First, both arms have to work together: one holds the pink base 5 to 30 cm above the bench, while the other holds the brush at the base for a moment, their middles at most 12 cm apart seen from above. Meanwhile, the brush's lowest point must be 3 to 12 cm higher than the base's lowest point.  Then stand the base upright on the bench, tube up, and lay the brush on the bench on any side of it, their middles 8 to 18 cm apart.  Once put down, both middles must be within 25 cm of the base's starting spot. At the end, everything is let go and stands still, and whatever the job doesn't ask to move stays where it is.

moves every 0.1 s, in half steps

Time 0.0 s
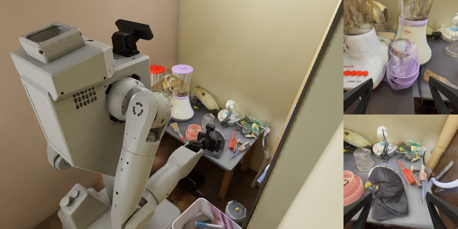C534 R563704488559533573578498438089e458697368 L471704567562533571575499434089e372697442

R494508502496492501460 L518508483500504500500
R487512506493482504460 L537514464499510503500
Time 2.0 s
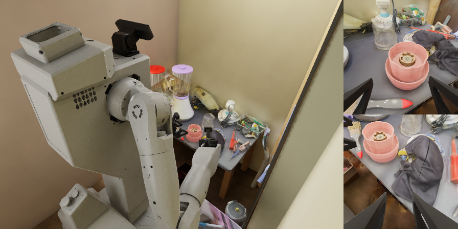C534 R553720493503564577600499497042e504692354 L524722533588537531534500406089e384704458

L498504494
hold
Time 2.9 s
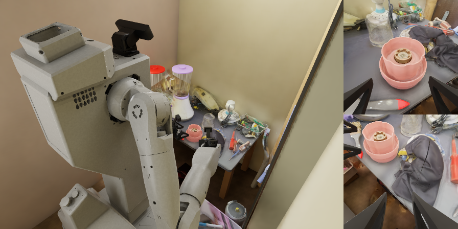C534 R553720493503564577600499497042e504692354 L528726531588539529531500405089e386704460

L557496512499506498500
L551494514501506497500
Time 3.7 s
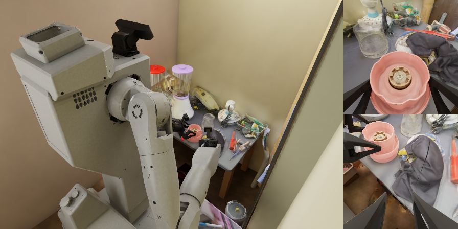C534 R553720493503564577600499497042e504692354 L539726534589538524526501403089e395706467

L516496505
L519498506
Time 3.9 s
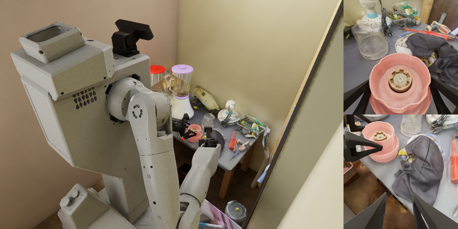C534 R553720493503564577600499497042e504692354 L540726534589538524525501403089e396706468

L519496506
L518496502499502498500
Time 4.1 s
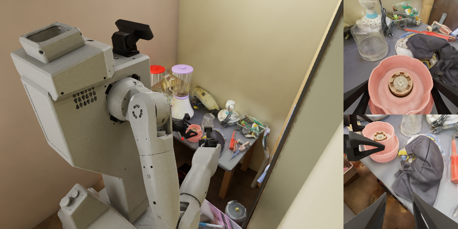C534 R553720493503564577600499497042e504692354 L541726535590538523525501403089e398706468

L513494502
L507496502
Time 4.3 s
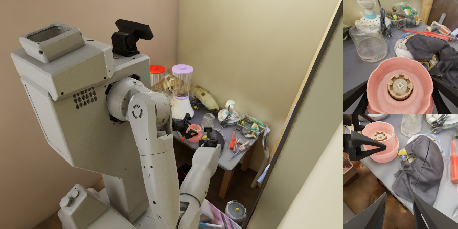C534 R553720493503564577600499497042e504692354 L542726535590538523524501403089e398706469

L503496501
hold
L503498501
L503498501
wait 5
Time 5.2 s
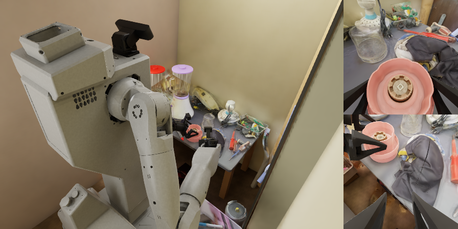C534 R553720493503564577600499497042e504692354 L542725535590538523524500403089e399706469

L500500500500500500460
L500500500500500500460
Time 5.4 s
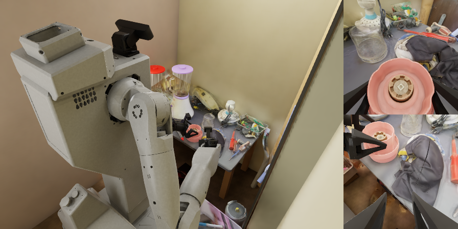C534 R553720493503564577600499497042e504692354 L542726535590538523525500403083e399706469

L500500500500500500460
L500500500500500500460
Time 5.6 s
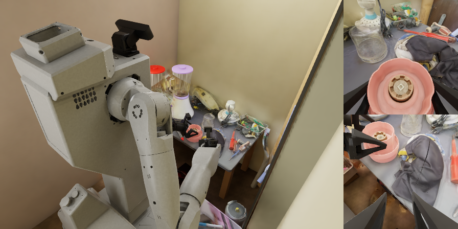C534 R553720493503564577600499497042e504692354 L542726535590538523525500403083e399706469

L500500500500500500460
R483506518497496499500 L500478500
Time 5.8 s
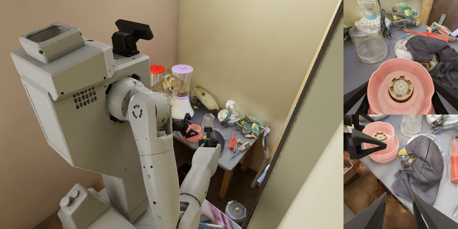C534 R552721493502565576600499497042e504692354 L542725535590538523525500403083e399706469

R468510536497490499500 L500456500
R451512561497484499500 L500422506
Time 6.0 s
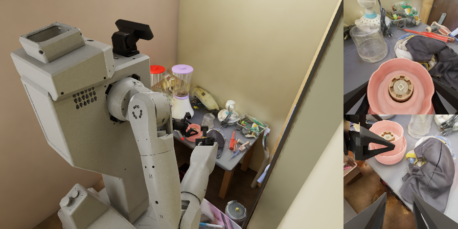C534 R547722497498565576600500502042e505693357 L542722534589540522525500403083e399706469

R450514572497482497500 L503394514
R443514582495478497500 L500396551503504495490
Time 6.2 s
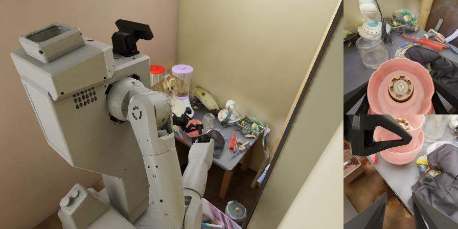C534 R540724505493567574600499510042e509695362 L543713535590539521523499403083e400706471

R440514586496478499500 L495412586503504497490
R445512588497478497500 L490434615504502499490
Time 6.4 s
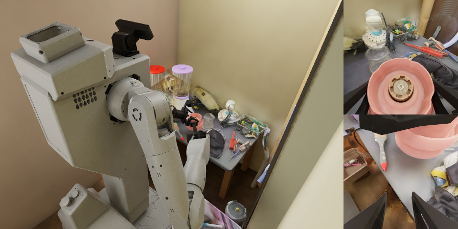C534 R533727513487568572598500519042e512697369 L542705544590538519522498402083e402706478

R445512588497480497500 L488448622504504499490
R448510579497482499500 L494458601504506499490
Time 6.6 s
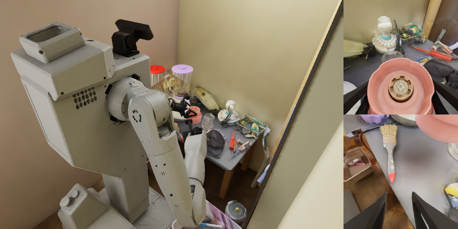C534 R526728521481569570597500526042e515698377 L541700556591538518520498402083e404706487

R457508572497484499500 L494466589504504501490
R468506555497486499500 L495476565
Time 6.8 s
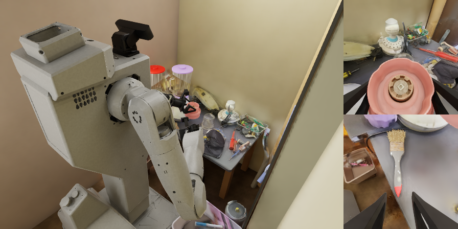C534 R521730527477570568595500532042e517699383 L540698564591538518519499402083e405704493

R477506546497490499500 L496478550502504499490
R490502527 L498488526
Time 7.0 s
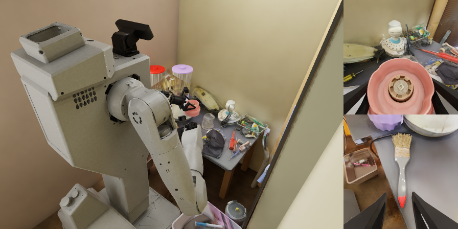C534 R518730531475570566594500535042e518700387 L540697568591538516518499402083e405704497

R501500510 L498492511
L499496503
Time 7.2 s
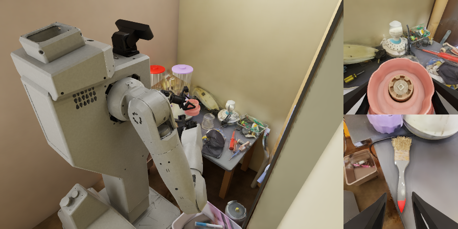C534 R518730532475570567594500535042e518700389 L540696568591538516518499402083e405703498

hold
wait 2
R497516516
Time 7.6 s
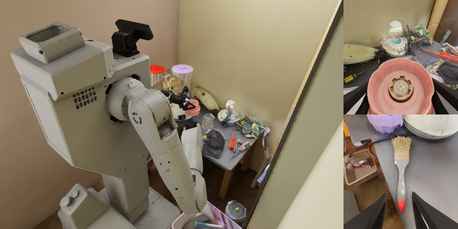C534 R518730532475571566594500535042e518700389 L540696568591538516518500402083e405703498

R493526530
R496520527
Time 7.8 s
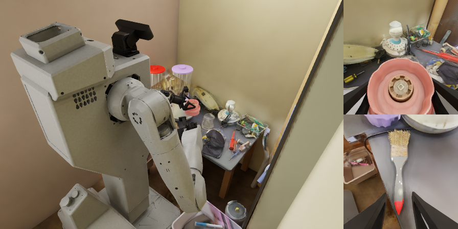C534 R518734534476572565594501534042e517700391 L540696568591538516517500402083e405703498

R491510528
R496510527
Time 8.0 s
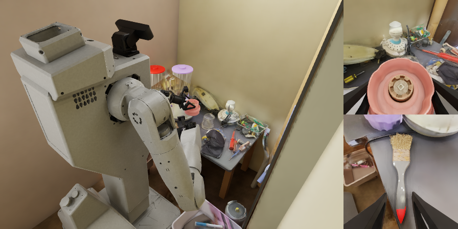C534 R517735536475571566594501535042e516701393 L540696568591538516517500402083e405703498

R499516523
R498512520
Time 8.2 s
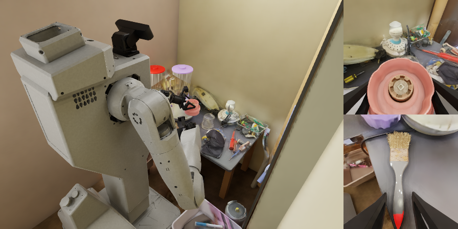C534 R517737538475571565594501535042e516701394 L540696568591538516517500402083e405703498

R496508518
R500502513
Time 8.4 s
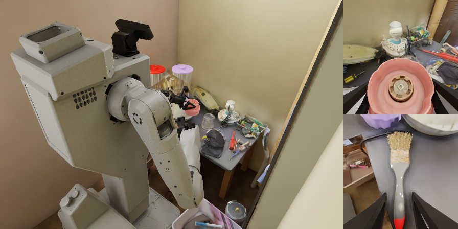C534 R517738539475571565594501535042e515701395 L540696568591538516517500402083e405703498

R501504510
R499506511
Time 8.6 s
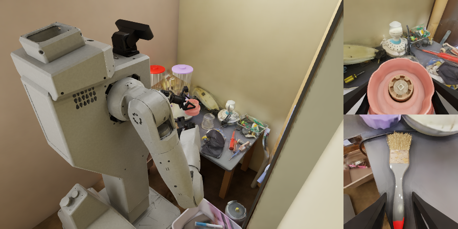C534 R517739539475571566594501535042e515702396 L540696568591538516517500402083e405703498

R499512511
R497508509
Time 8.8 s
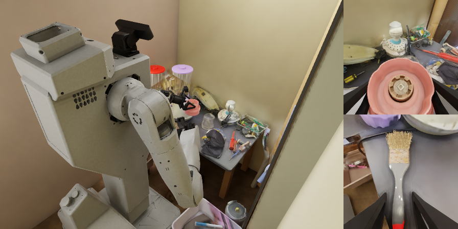C534 R517740540475571566594501535042e515702397 L540696568591538516517500402083e405703498

R500504506
R499504504e488504502
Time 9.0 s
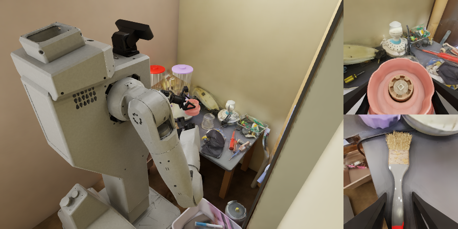C534 R517740540475571566594500535042e515702397 L540696568591538516517500402083e405703498

R499502503e490504501
R497502503
